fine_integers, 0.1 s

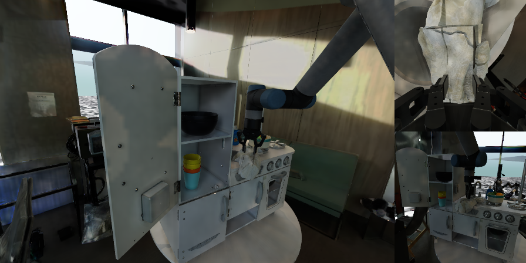R 579 -157 514, 0 1 -100, -88 -48 0, 37. Camera 150 491 776, 77 -59 -24, -60 -80 3
57900,-15698,51413,-26968,16015,100,3728

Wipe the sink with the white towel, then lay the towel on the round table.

57797,-15718,49276,-26972,16018,145,3709
